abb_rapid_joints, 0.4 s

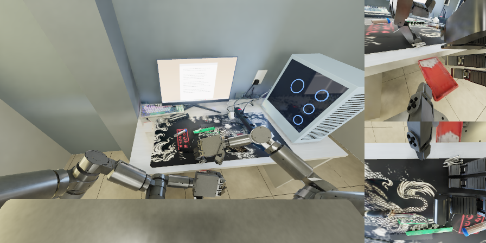R joints -74 83 -126 90 66 -61 101, 408 -165 28, 7 -27 -96, -52 -83 20, 58, tips -60 -58 142, -73 -123 140, -51 -144 139, -5 -90 65. L joints -123 -106 -141 -49 -68 -29 60, 286 -144 -12, 50 7 -86, 29 -95 9, 54, tips -57 78 132, -71 150 129, -38 151 127, -11 105 33. Torso joints 37. Base. Camera 57 -1 696, 69 -1 -72, 0 -100 1
T_ROB_R: MoveAbsJ [-73.8,83.5,-126.1,89.5,66.3,-60.7,100.7], vmax, fine, tool0;
T_ROB_R: g_MoveTo 58.4;
T_ROB_R: Set_thumb [-60.4,-57.9,142.3];
T_ROB_R: Set_index [-73.4,-123.4,140.2];
T_ROB_R: Set_middle [-50.8,-144.2,139.3];
T_ROB_R: Set_ring [-5.4,-90.3,65.2];
T_ROB_L: MoveAbsJ [-122.9,-106.0,-141.0,-48.8,-68.1,-29.1,60.2], vmax, fine, tool0;
T_ROB_L: g_MoveTo 54.2;
T_ROB_L: Set_thumb [-56.9,77.7,132.2];
T_ROB_L: Set_index [-71.2,150.0,128.8];
T_ROB_L: Set_middle [-38.0,151.3,126.5];
T_ROB_L: Set_ring [-10.9,104.6,32.6];
Set_torso [37.2];
Set_base [0.0,0.0,0.0];

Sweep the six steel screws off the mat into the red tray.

T_ROB_R: MoveAbsJ [-75.6,82.5,-126.4,92.5,65.6,-60.6,101.1], vmax, fine, tool0;
T_ROB_R: g_MoveTo 61.1;
T_ROB_R: Set_thumb [-60.1,-57.9,142.2];
T_ROB_R: Set_middle [-51.1,-144.9,139.5];
T_ROB_R: Set_ring [-5.5,-90.2,64.7];
T_ROB_L: g_MoveTo 52.4;
T_ROB_L: Set_thumb [-56.9,77.2,132.5];
T_ROB_L: Set_index [-71.1,149.6,128.7];
T_ROB_L: Set_middle [-37.8,150.8,126.4];
T_ROB_L: Set_ring [-11.0,104.6,32.3];
Set_base [0.1,0.2,0.0];
